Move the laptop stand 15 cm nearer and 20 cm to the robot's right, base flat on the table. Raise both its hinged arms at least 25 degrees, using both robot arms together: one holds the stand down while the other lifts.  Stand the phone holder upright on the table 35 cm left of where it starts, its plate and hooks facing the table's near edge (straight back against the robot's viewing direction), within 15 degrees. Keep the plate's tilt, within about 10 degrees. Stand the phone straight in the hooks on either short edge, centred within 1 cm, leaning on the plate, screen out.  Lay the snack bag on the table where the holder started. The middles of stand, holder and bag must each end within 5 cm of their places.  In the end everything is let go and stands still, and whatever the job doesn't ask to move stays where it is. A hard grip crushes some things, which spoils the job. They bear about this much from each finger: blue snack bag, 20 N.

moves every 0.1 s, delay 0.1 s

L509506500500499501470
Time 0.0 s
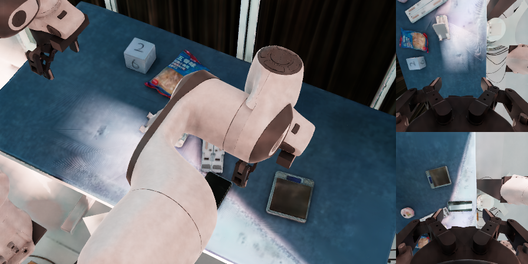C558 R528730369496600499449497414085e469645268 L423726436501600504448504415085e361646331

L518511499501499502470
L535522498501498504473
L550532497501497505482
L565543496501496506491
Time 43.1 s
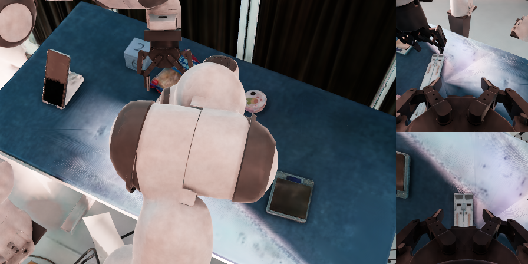C558 R512784413500600500400500508085e498643329 L480766447501576435400500499085e404660414

R498509499
R498519498
R498528498
R498534500
R498529502
R499528504
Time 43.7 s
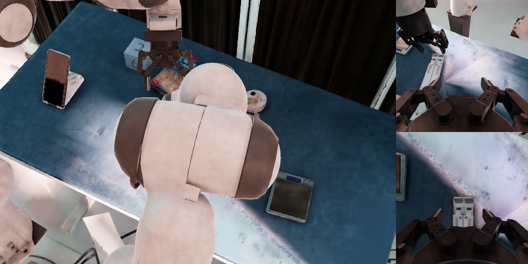C558 R511789411501600500400501507085e499644331 L480766447501576436400500499085e404660414

R500524505
R500522506
R500518506
R500517507
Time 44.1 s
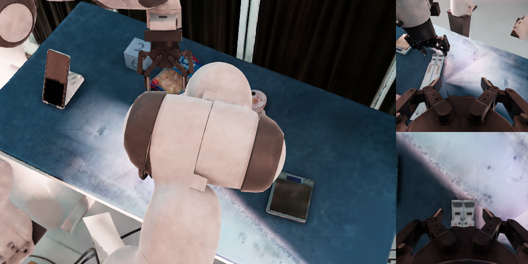C558 R511795411500600499400501507085e502647335 L480766447501576436400500499085e404660414

R501516507
R501517508
R501517508
R501518508
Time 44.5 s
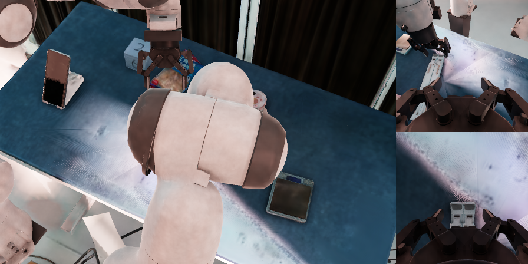C558 R511797410500600499400500507085e503648337 L480766447501577436400500499085e404660414

R501515508
R502512509
R502509509
R502508509
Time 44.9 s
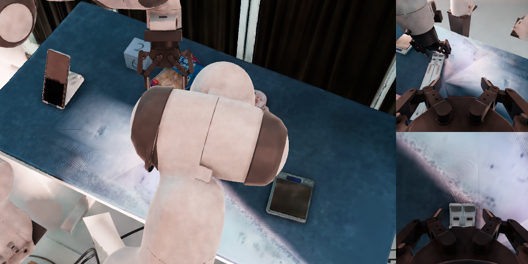C558 R510800410500600499400500507085e503649339 L480766447501576436400500499085e404660414

R502507508
R502508508
R501507507
R501506505500501500460
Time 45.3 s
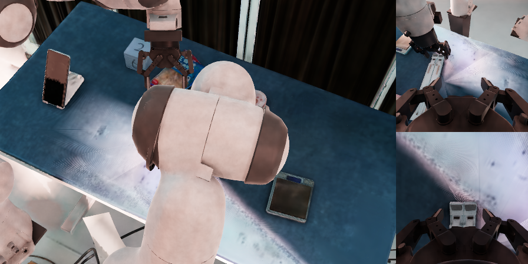C558 R511800412500600500400500507085e504650339 L480766447501576436400500499085e404660414

R500504503500501500460
R500501501500501500460
R500499500500500500460
R499498499500500500460
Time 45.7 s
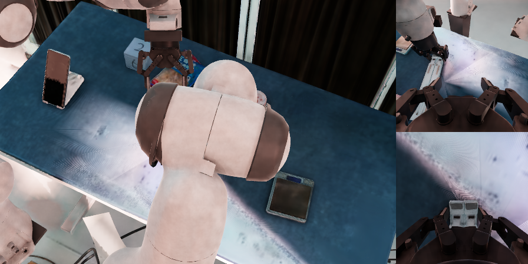C558 R511802413500600500400500508059e505651341 L480766447501576436400500499085e404660414

R498498496500500500460
R498497496500500500460
R498497496500500500460
R498497496
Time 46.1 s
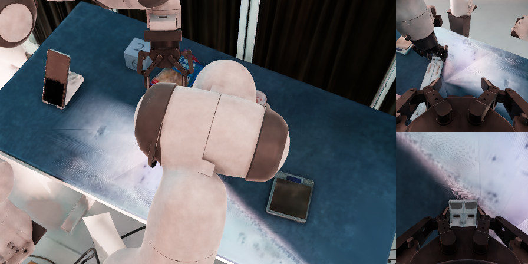C558 R511801413500600500400500508056e504651341 L480766447501576436400500499085e404660414

R498497496
R498497496
R498497496
R498497496
R498497496
R499497496
R499497497
R500497498
R500498500
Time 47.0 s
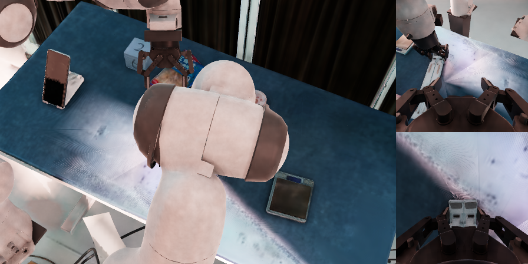C558 R510801412500600500400500508056e504650341 L480766447501576436400500499085e404660414

R501498502
R501498502
R501499502
R501499502
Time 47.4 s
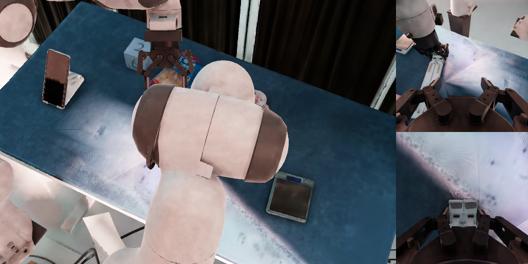C558 R510801412501600500400501508056e504650340 L480766447501576436400500499085e404660414

hold
hold
R500491501
R500481501
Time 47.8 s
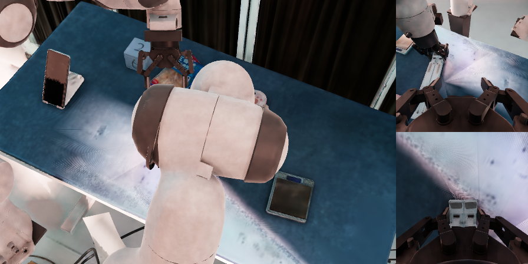C558 R510801412500600500400500509056e503649339 L480766447501576436400500499085e404660414

R504470492
R509462482
R515469466498496500490
R519478455498495499490
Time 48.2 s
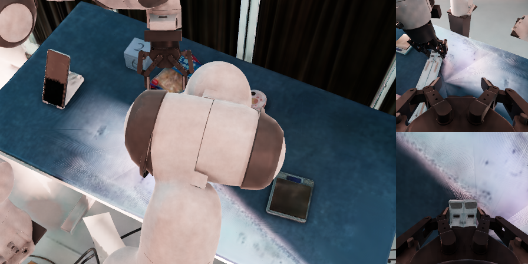C558 R511794412499600502401499510056e501646335 L480766447501576436400500499085e404660414

R520488448498495499490
R520494445498495500490 L506501497
R519497447499495500490 L512502493
R519497450500495500490 L517503489
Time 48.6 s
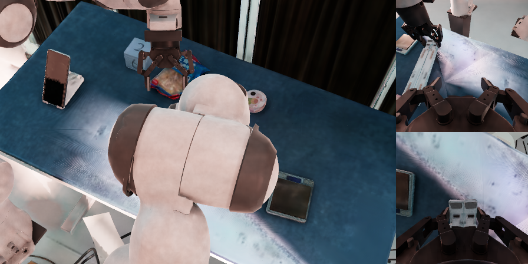C558 R517790398499600500400499507056e497642325 L481766447501576436400500499085e405660414

R520497451501495499490 L527505484
R520496451501495499490 L534506479
R521496452501495499490 L539507477
R521496453501495499490 L543507476
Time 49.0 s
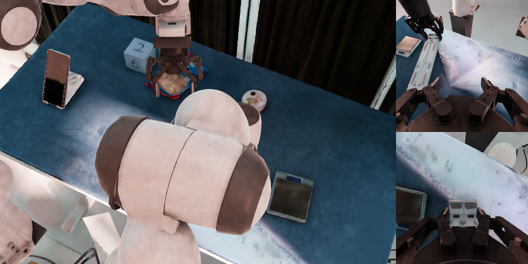C558 R522790384499600499400499505056e494639318 L488768442501577436400502500085e408661414

R521496454501495498490 L545506477500498502500
R520496454501495499490 L546506478500498502500
R515496466501496499490 L535504485499497502500
R514497467501496499490 L536504486499497501500
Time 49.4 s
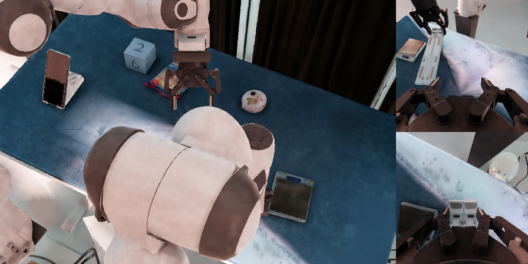C558 R528790371499600499400499502056e491638311 L499770433500577436400501500085e413663413

R515499467501495499490 L538504485499497501500
R516500463501495499490 L543505482
R514500470501496499490 L536503485
R510507479501497499490 L537507484
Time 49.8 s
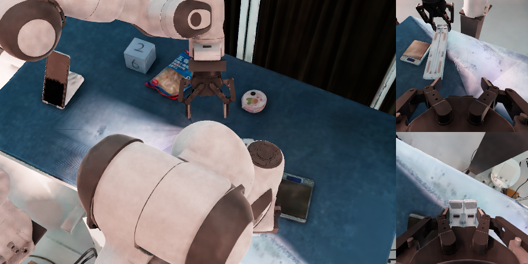C558 R531790361499600499400499500056e489637307 L509772428501577437400501500085e417666413

R506514488501497499490 L539510485
R504521492501497500490 L543513483
R504520494500497500490 L535510487
R504521496499497501490 L533514489
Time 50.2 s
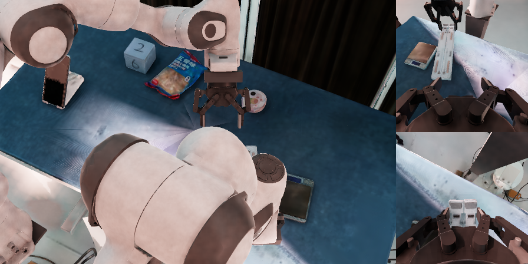C558 R533792357501600501400501500056e490637307 L518775422501577436400501500085e423671413

R504519498499497501490 L530516492
R504517500499497501490 L528516494
R504516501499497501490 L526516495
R505514502 L522513497
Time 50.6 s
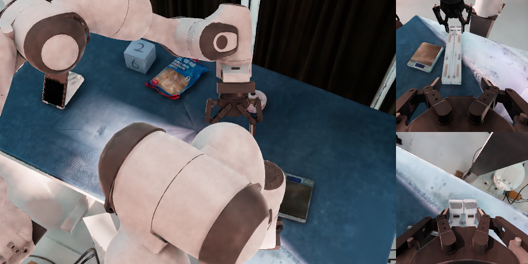C558 R533796356500600500400500499056e495638311 L525780417502577436400501499085e427676413

R505513503 L518511499
R505512503 L515510501
R505512503 L513509503
R505511503 L511508503
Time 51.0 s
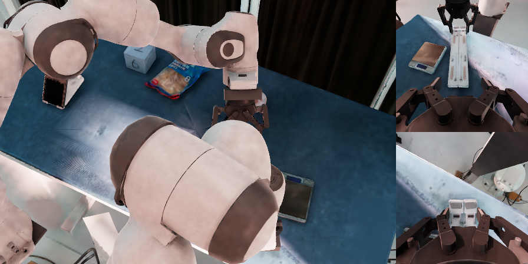C558 R533798356500600500400500498056e498639314 L529784415502576435400502499085e430680414

R505511503 L511508503
R504511502 L510508503502499502500
R504511502 L509508503502499503500
R504509502 L507506504502499503500
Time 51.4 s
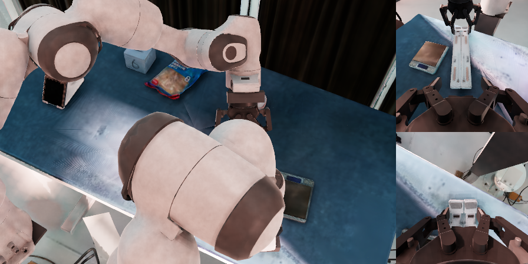C558 R533799356500600500400500498056e500640315 L531786414503575434400502499085e432682414

R504508503 L506504506502500503500
R504507503 L504502507502500502500
R504506503 L503501507502500503500
R504506503 L502501506502500503500
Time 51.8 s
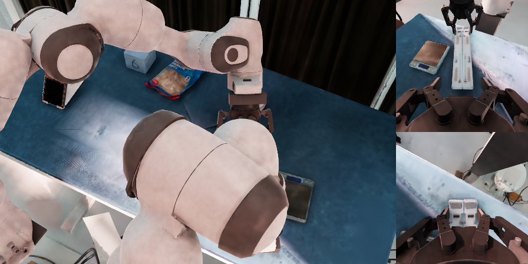C558 R533800356500600500400500498056e501640316 L533786414503575434400502498085e433683414

R503505503 L502501506502500503500
R502504502 L501501504
R500502501
R500501501
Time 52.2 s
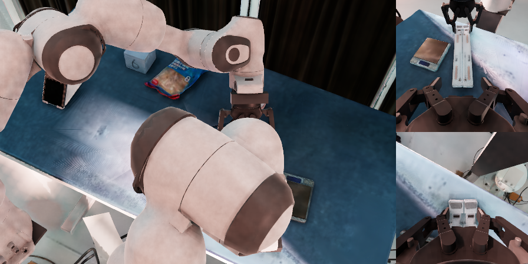C558 R534801357500600500400500497056e503641318 L533787416502577436400501498085e433684414

L499498499
L499498499
L499498499
L500499499
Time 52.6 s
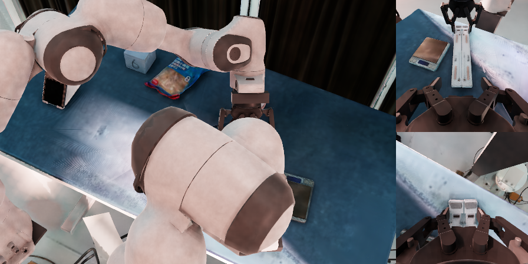C558 R534801357500600500400500497056e503641318 L533787416501577436400499498085e434685414

R498501499
R498501499
R498501499
R498501499
R498501499
R498501499 L499507493
R498501499 L499513488
R498501499 L499514487
R498501499 L499517487
R498501499 L500518489
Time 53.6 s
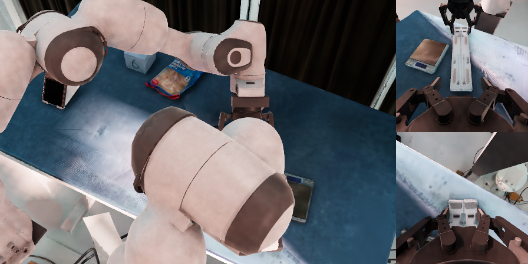C558 R534801357500600500400500497056e503641318 L533789413499575434400499499085e434686414

R498501499 L501518490502498498500
R498501499 L501515492503498498500
R498501499 L501514493503498498500
R498501499 L501512495503499498500
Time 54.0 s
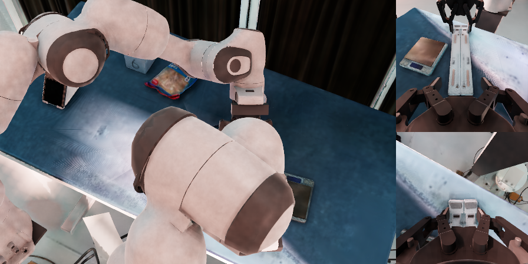C558 R534801357500600500400500497056e503641318 L533793410500575434400498499085e435687414

R498501499 L501512495
R498501499 L502513496
R498501499 L502513496
R498501499 L501511498
